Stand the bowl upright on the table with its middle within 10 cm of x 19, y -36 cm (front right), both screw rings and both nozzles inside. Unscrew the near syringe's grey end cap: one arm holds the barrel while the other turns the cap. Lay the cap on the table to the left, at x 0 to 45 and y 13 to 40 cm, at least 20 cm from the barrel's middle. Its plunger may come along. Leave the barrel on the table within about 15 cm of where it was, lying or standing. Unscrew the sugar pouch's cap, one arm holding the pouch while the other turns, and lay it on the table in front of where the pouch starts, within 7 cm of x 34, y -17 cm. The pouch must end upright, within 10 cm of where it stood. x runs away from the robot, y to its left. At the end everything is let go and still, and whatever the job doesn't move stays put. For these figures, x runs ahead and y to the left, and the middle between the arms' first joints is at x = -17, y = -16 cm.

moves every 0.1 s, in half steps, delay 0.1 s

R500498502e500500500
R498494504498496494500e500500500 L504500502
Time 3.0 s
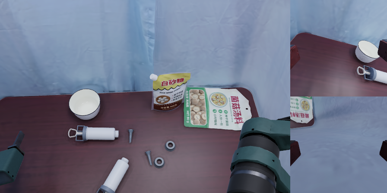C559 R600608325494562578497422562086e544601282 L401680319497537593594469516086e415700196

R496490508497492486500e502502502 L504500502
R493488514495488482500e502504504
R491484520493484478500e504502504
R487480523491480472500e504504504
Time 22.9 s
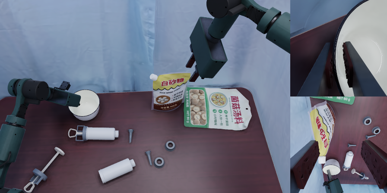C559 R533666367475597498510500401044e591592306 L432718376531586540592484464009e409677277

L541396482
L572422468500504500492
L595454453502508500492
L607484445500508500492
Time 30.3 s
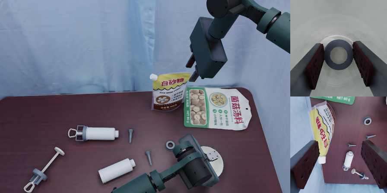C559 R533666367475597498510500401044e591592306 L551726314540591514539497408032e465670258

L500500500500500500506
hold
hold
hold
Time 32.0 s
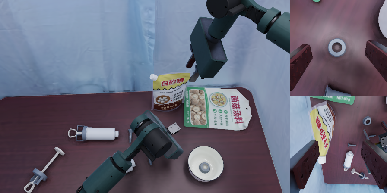C559 R533666367475597498510500401044e591592306 L521715332534591523556500417058e454677261

hold
hold
L502528502500500500492
L502554506500498500492
L502554504
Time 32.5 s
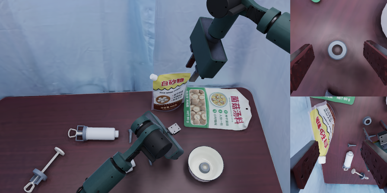C559 R533666367475597498510500401044e591592306 L521720333535591524557500418051e453677261

L504542504
L504534504
L504530504
L502516502500500502460
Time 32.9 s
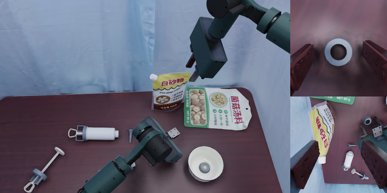C559 R533666367475597498510500401044e591592306 L522729334535591524557500418051e452678261

L500504500500500502460
L500500500500500500465
L500500500500500500470
L500500500500500500470
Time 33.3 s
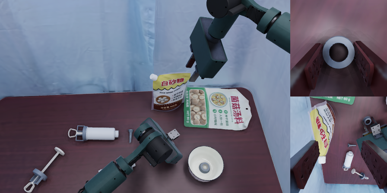C559 R533666367475597498510500401044e591592306 L522730334534591523557500418031e452678261

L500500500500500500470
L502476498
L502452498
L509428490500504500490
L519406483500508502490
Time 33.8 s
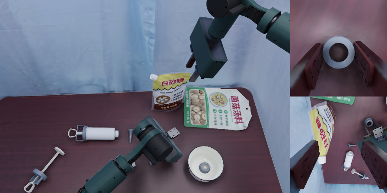C559 R533666367475597498510500401044e591592306 L522724333533592523557500418031e454677261

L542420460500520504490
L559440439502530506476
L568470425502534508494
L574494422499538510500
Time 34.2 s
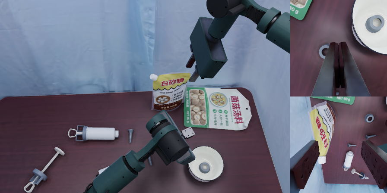C559 R533666367475597498510500401044e591592306 L534707321533593518539504408000e460671263

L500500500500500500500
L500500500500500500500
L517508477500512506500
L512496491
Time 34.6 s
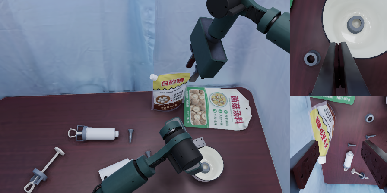C559 R533666367475597498510500401044e591592306 L539707316532594514530503405000e463669262

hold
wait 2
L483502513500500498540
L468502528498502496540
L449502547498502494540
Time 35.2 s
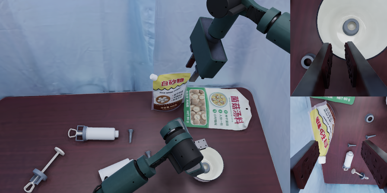C559 R533666367475597498510500401044e591592306 L535708319533593513530503405031e461669263

L437500561499500490527
L447518553498500492509
L464534542500500494500
L485538523
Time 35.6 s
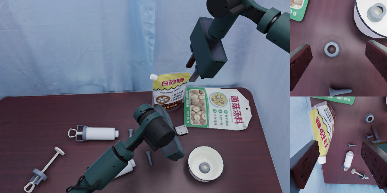C559 R533666367475597498510500401044e591592306 L524711330539591513530500405058e455672267

L500540508
L502522502
hold
hold
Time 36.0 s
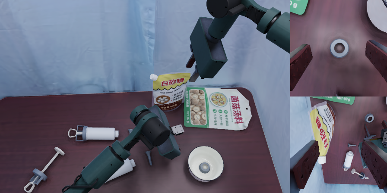C559 R533666367475597498510500401044e591592306 L524716332539591513530501405058e452673267

hold
L502526500500500500492
L502550498500502500492
L502548498
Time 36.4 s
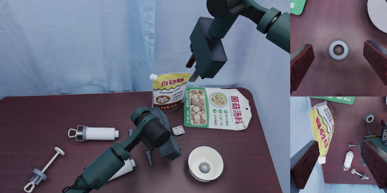C559 R533666367475597498510500401044e591592306 L525721332539591513530501404051e452673266

L504540500
L504532500
L504528500
L504516500498500500460
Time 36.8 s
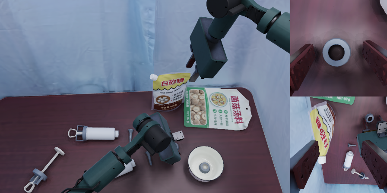C559 R533666367475597498510500401044e591592306 L526728331540591513529501404051e452675266

L500504500498500502460
L500500502502500502465
L500500500500500500471
L500500500500498500471
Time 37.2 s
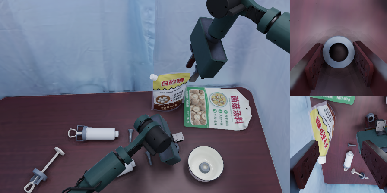C559 R533666367475597498510500401044e591592306 L526730331539591512529500404030e452674266

L500500502500498500471
hold
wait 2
L500470500
L500442500
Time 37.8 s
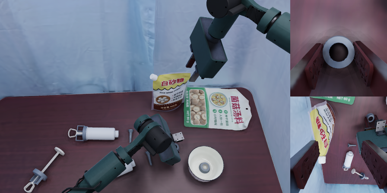C559 R533666367475597498510500401044e591592306 L525728331538592512530500405030e453673266

L513416487502502502490
L523394473
L549422444502506506490
L570458419501510510490
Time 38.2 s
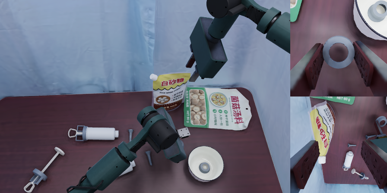C559 R533666367475597498510500401044e591592306 L529711327537592512528502404030e457671266

L570502421501508510490
L563536435501506510490
L540560466500504506490
L520572495
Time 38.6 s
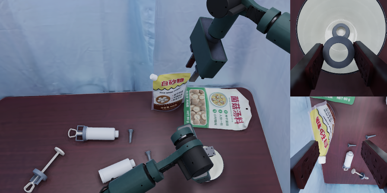C559 R533666367475597498510500401044e591592306 L545714311531594511522504403030e465667261

L510558503
L506540500
L502520500500500500514
L500506500500500500511
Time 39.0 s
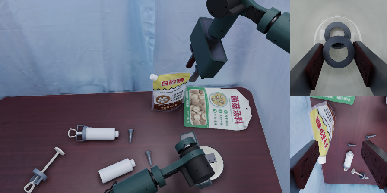C559 R533666367475597498510500401044e591592306 L546724312531595511522504403034e465668261

L500500500500500500506
hold
hold
hold
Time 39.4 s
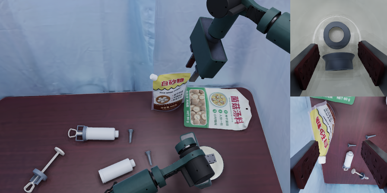C559 R533666367475597498510500401044e591592306 L546724312531594511522504403041e465668260

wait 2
L496472500
L490444497
L463428510500492500494
L441418525498486500494
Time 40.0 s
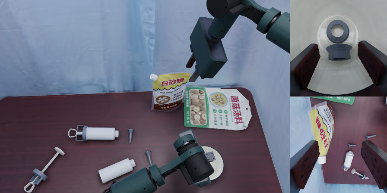C559 R533666367475597498510500401044e591592306 L542714312531594511524504403038e464669261

L416454544498478500500
L395490559498470502500
L389502562496468502500
L391502562498468502500
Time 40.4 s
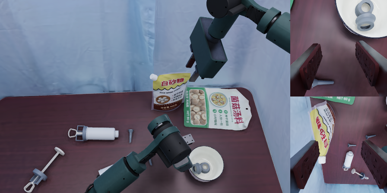C559 R533666367475597498510500401044e591592306 L524708321528595514541502409036e459671263

L395506561496454502500
L397514559494440502500
L417520548494430504500
L436524537494424504500
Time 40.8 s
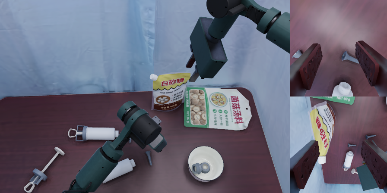C559 R533666367475597498510500401044e591592306 L499711336517596521579500439036e453674265

L446526529494424504500
L449526527492424504500
L459522522494438502500
L469514518496454502500
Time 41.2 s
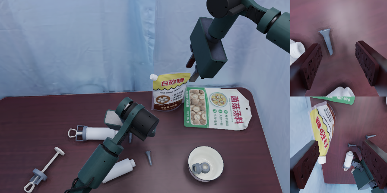C559 R533666367475597498510500401044e591592306 L489716341504598521599499485036e455673265

L486506509498476502500
L498498504
hold
hold
